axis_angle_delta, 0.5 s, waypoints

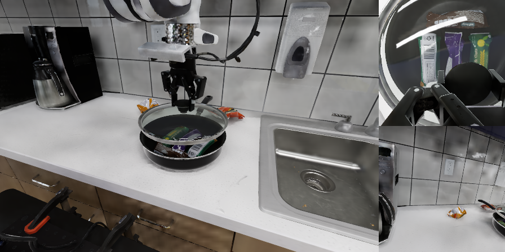R 491 -142 154, 0 0 -100, 25 97 0, 59. Camera 9 -335 362, 83 30 -47, 34 -94 1

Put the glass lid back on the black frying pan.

position: 0.1 0.0 -0.8; rotation: -0.18 0.82 -0.54 0.3; gripper: 1.8
